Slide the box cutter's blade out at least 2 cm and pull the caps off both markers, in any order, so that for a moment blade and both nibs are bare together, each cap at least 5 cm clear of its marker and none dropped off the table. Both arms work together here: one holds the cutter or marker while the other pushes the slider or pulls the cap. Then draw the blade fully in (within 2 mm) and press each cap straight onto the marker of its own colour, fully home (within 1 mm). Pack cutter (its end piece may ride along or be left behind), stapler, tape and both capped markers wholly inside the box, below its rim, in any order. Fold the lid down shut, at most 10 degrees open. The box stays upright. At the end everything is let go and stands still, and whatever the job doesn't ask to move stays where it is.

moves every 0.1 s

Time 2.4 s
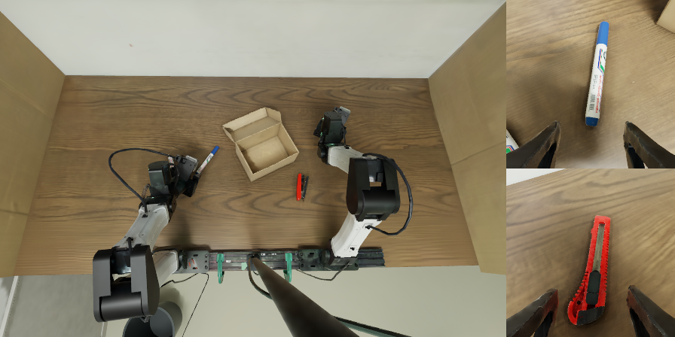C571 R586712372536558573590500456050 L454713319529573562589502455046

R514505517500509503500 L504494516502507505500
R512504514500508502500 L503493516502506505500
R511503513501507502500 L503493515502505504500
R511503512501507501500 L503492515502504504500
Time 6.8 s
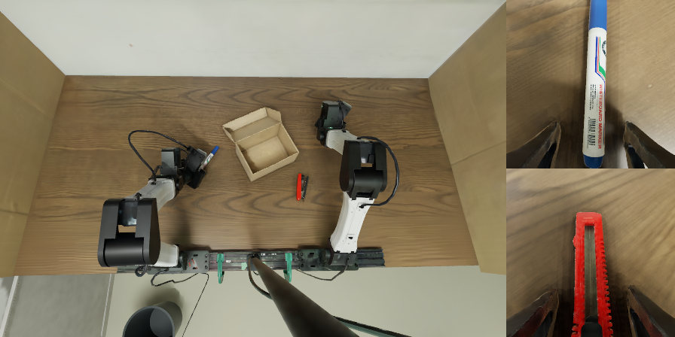C571 R593724382544566562582499443050 L457724325530584546585499447046

R499508496 L500503497
R499508496 L500504497
R499508496 L500503497
R499508496 L500503497
R499508496 L500503497
R499508496 L500503497
R499508496 L500503497
R499508496 L500503497
R500503498499500500460 L500501498500500500460
R500499500500500499460 L500498500502500500460
R502499498499501498471 L499498500502500500479
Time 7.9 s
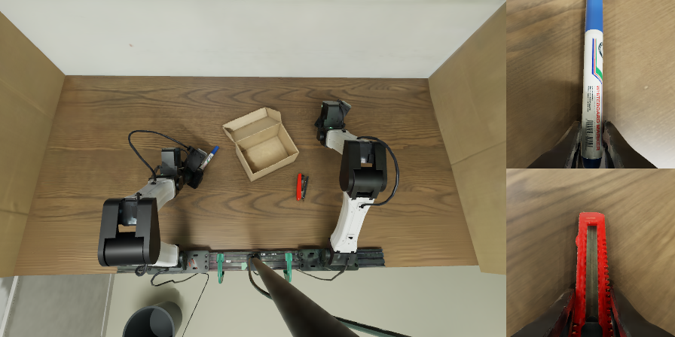C571 R592724383542565563583501444026 L457724325531583546585497447015

R502500497499501498475 L498499499501500501486
R502500497499501498475 L499499499501500501486
R502500497499501498475 L499499499501500501486
R502492497500501498490 L499499499
R502485497502501498490 L499499499
R501475488503496498490 L499499499
R500464478505491497490 L499499499
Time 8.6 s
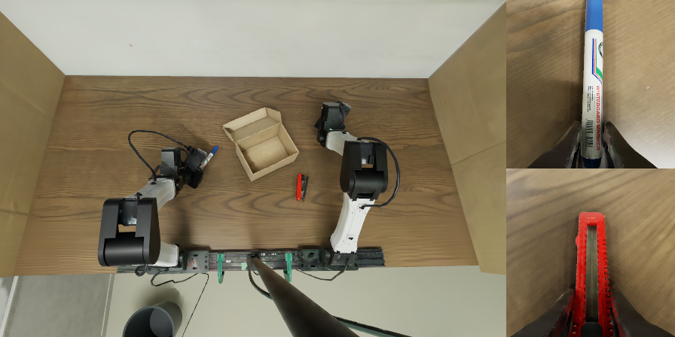C571 R592723380541565563584500445026 L457724325531583546585498447015

R498461468505484497490 L499499498
R497457468507480496490 L499499498
R496456482508482497490 L499499498
R493452485510480497490
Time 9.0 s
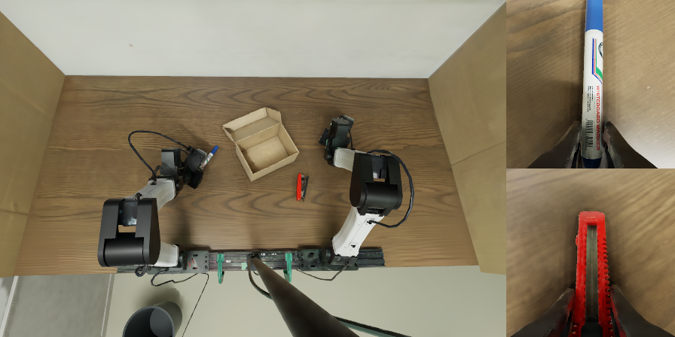C571 R592723365531568567591499459026 L457724325530583546585498447015

R492448483512478497490
R493449488512482497490
R492449488513480497490
R489450484513478497490
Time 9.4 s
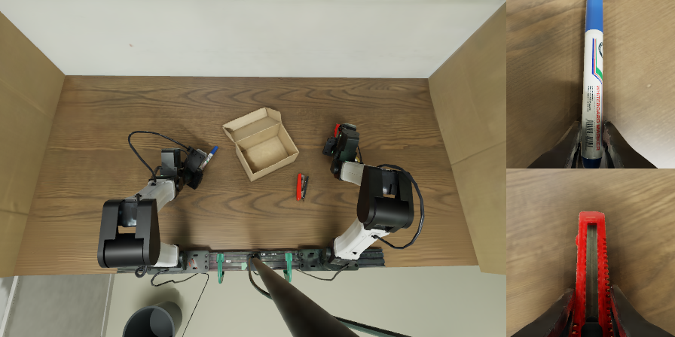C571 R591719355518567573597500476026 L457724325530583546585499447015

R492454487512481497490
R489453488513480496490
R485454483513477497490
R487457487512481497490
